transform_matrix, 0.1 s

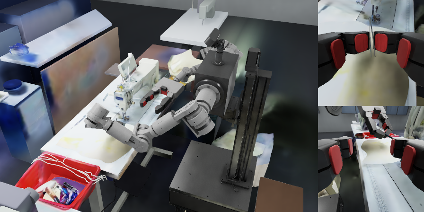R 398 65 266, 26 95 -18, 97 -26 0, 106. L 541 274 221, 17 -75 -64, -97 -23 1, 2. Camera -253 1516 1363, 31 -77 -56, -93 -37 0
right matrix: 0.047 0.965 0.256 0.398 0.177 -0.261 0.949 0.065 0.983 0.001 -0.184 0.266; gripper: 0.106
left matrix: 0.155 -0.973 0.172 0.541 -0.621 -0.231 -0.749 0.274 0.768 0.009 -0.640 0.221; gripper: 0.002

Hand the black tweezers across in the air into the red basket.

right matrix: 0.048 0.965 0.257 0.392 0.183 -0.262 0.948 0.066 0.982 0.001 -0.189 0.259
left matrix: 0.447 -0.756 0.479 0.607 -0.493 -0.655 -0.573 0.413 0.746 0.020 -0.665 0.205; gripper: 0.000
